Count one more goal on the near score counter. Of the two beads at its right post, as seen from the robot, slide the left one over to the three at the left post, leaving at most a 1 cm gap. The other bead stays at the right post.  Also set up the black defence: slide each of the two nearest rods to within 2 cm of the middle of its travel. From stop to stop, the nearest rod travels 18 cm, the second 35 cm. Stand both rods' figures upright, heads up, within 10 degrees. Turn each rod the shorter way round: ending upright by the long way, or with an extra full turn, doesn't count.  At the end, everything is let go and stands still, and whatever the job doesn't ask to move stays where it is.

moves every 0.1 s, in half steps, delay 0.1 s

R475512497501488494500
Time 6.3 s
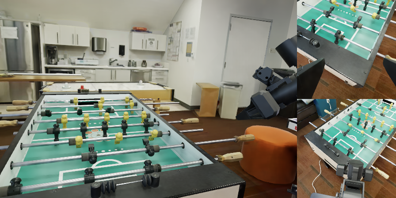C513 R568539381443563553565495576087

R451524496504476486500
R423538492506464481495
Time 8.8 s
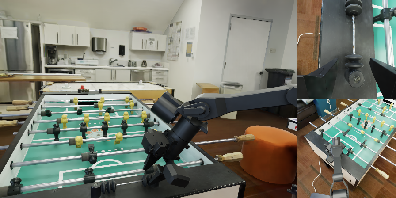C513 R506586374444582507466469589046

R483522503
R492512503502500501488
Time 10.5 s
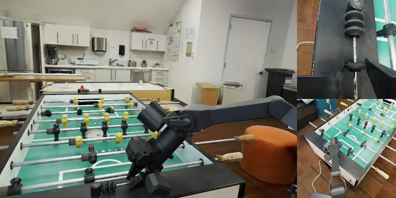C513 R494590371436577503466468588030

R465498486496498509500
R473496492497498507500
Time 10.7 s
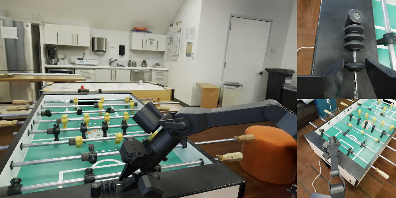C513 R489590369433574501466468589030

R486500496
R496500500
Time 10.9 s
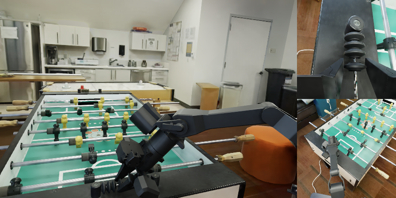C513 R487590368432573500466468589030

hold
hold
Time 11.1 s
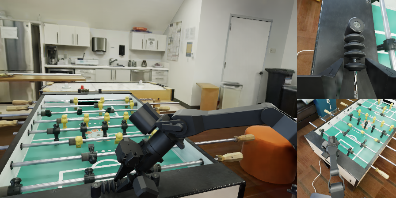C513 R486590368431573500466468589030

R500500500500500500516
R500498500500500500516
R509484500500500500508
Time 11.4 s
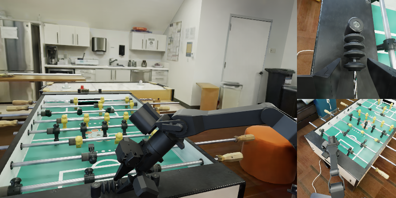C513 R486590368431573500466468589043

R513468499
R528456521504504502500
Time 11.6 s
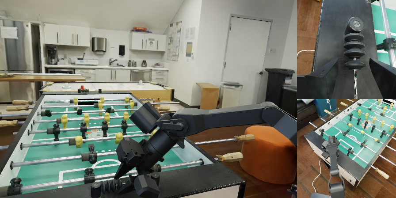C513 R487588368432573500466469589045

R538448543509506504500
R554452575514510504500
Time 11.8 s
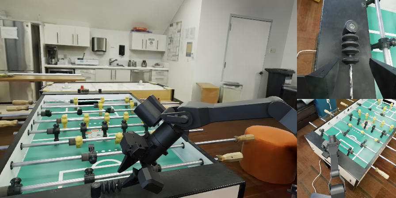C513 R490583370431572502468468589045

R563456594518512504500
R573462605521514503500
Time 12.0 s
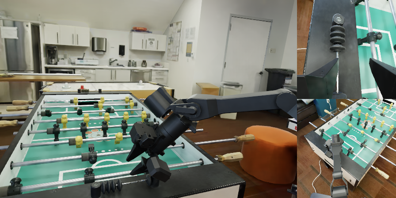C513 R496579378430571508471463588045

R579466606523514504500
R585476604523514504500
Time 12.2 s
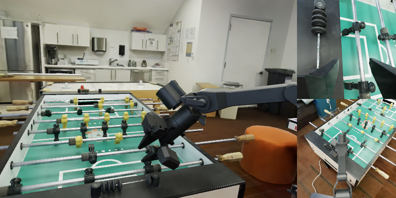C513 R503575389430569516476456586045

R586480602523516502500
R590486602523516502500
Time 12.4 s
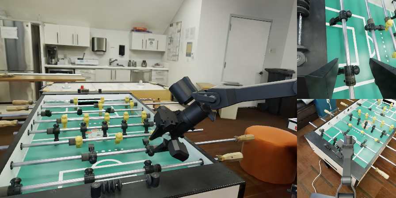C513 R512573399430567525481449584045

R593490601523516502500
R595494600523516502500
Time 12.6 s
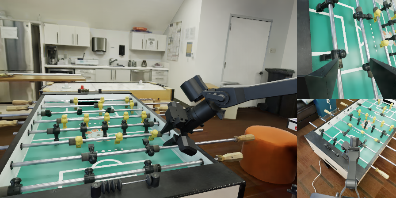C513 R521571410431564534486442580045

R596498598524516500500
R600498595526516501505
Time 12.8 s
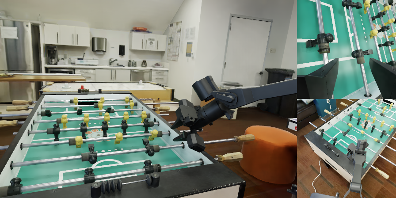C513 R530571420433561543490436576045

R600498593526516501505
R604494591524516500500
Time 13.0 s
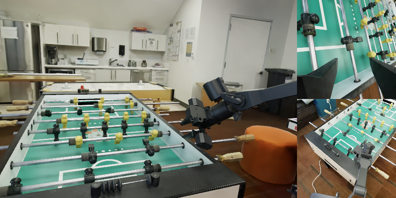C513 R540571429435556551495429571049

R603492588524516500500
R606488587526518501500
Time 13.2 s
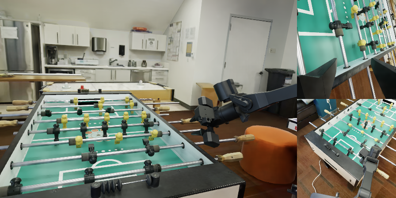C513 R551571438439552560498424565050

R606490585527516499500
R608490582527516499500
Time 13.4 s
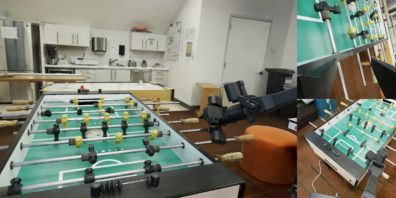C513 R562570447442546568502418557050

R611492581527518499500
R615498576529518500500
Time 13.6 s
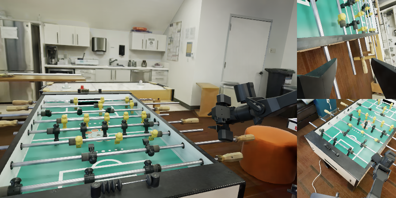C513 R573569455447539575505413549050

R615502571529518500500
R617510566529518498500
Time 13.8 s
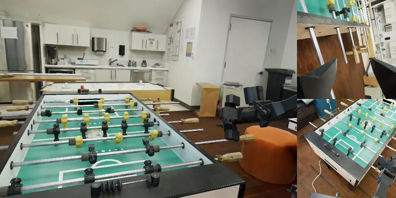C513 R584569463452532582508409540050

R619516562529518498500
R619526558529518498500
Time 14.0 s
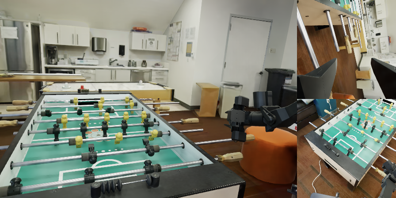C513 R596570470457523587510405530050

R617536557529518498500
R611546556530520496505
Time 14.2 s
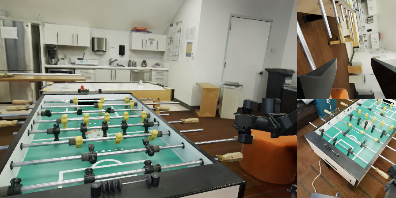C513 R608574476463514592511403520050

R603558553531520494505
R586568548531518494500
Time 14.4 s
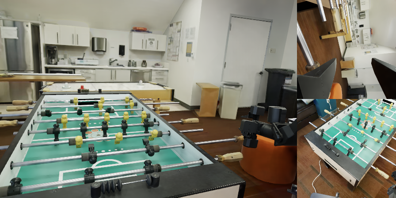C513 R619579481469505595510401509054

R575572543528518495500
R558574533523516497500
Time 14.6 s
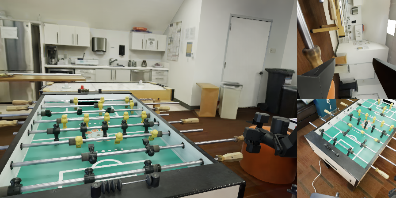C513 R628586486475496597509400498055

R547574523520514496500
R535566516517512497500
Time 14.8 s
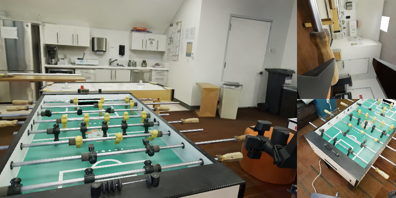C513 R633594489480489597507401490055

R527558512516512498500
R518546513512508499500
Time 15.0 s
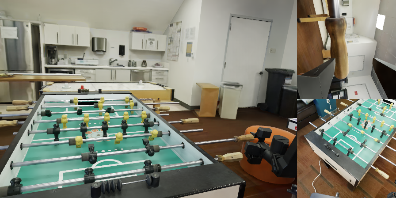C513 R636601490484483597505401484055

R513534515510506498500
R507518510504504500500
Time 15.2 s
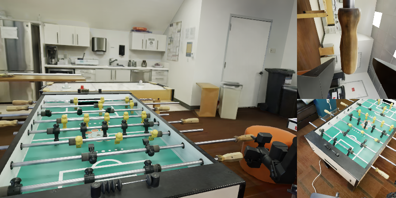C513 R638606492486480597504402480055

R503506503
hold
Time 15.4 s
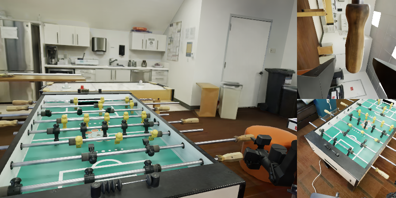C513 R639608492488479597504402479055

hold
hold
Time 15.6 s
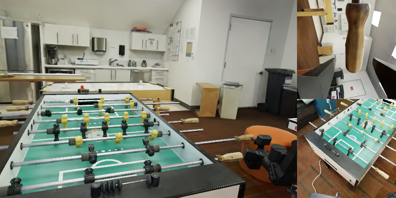C513 R639608492488479597504402479055

R497490521
R495482540
R497482547
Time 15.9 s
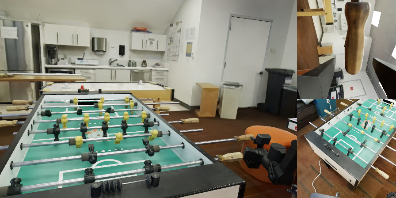C513 R639606495488479597504402479055

R496490542503500499500
R498492534503500499489
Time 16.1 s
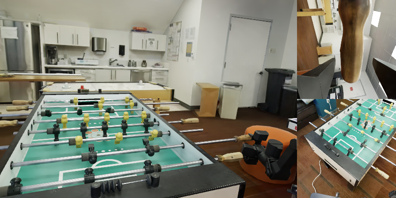C513 R638605500488478597504402478055

R498494528500500500489
R498498514500500500491
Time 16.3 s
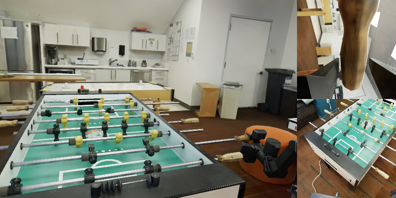C513 R638605503487478597504402478044

R499494506500500500490
R502504501498500499490
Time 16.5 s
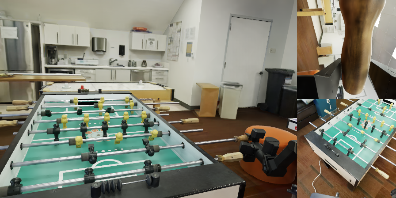C513 R638605504487478597504402479036

R499498502500500500492
R499498502500500500492
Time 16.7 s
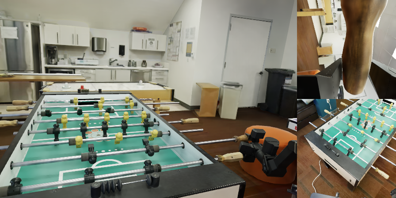C513 R638605504487479597504402479034

R500494500502500501494
R502498501500500500494
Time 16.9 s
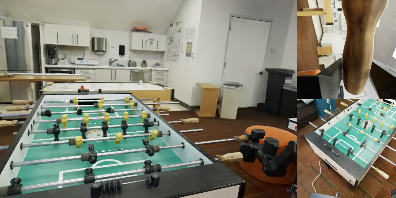C513 R638605504488479597504402479033

R499498502500500500494
R488500497482500492504
R478502495463500485500
R475504493453502483500
